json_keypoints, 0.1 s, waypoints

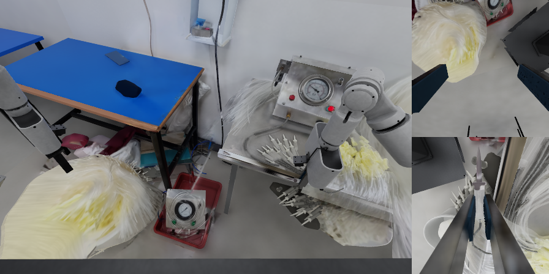R 385 -311 51, 0 -1 -100, 96 -26 0, 9. L 414 434 129, -4 1 -100, -64 -77 2, 94. Base. Camera 60 -1 601, 68 0 -73, 0 -100 0
{"right": {"points": [384.9, -310.6, 171.1, 370.8, -307.6, 51.1, 398.8, -315.2, 51.1]}, "left": {"points": [418.1, 432.3, 248.7, 377.0, 389.8, 129.7, 450.2, 477.2, 127.9]}, "base": [0.0, 0.0, 0.000]}

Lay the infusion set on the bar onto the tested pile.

{"right": {"points": [373.4, -314.9, 157.9, 359.3, -313.3, 38.0, 385.0, -319.7, 37.9]}, "left": {"points": [418.1, 432.6, 248.4, 377.1, 390.1, 129.4, 450.1, 477.7, 127.6]}, "base": [0.0, 0.0, -0.001]}
